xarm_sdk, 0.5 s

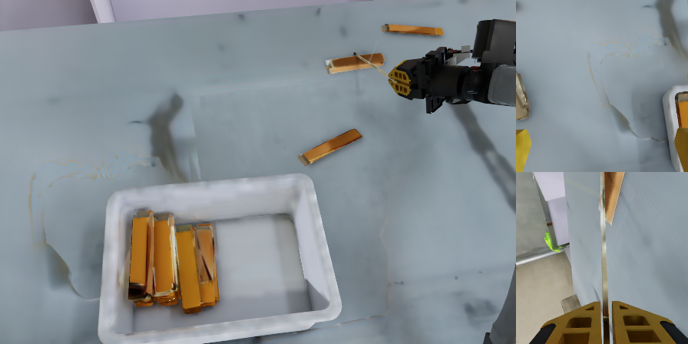R 563 -278 88, 59 68 -43, -40 -22 -89, 3. L 271 349 305, 47 -1 -88, -1 -100 0, 93. Camera -115 -2 703, 60 -2 -80, -2 -100 1
right.set_servo_cartesian([563.0, -278.4, 88.5, -116.0, 7.9, -45.1])
right.set_gripper_position(25)
left.set_servo_cartesian([270.5, 349.5, 304.5, 179.7, -27.8, -0.7])
left.set_gripper_position(850)

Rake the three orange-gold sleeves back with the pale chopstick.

right.set_servo_cartesian([433.6, -317.8, 76.0, -124.9, 16.4, -47.6])
right.set_gripper_position(0)
left.set_servo_cartesian([270.4, 349.4, 304.6, 179.7, -27.8, -0.7])
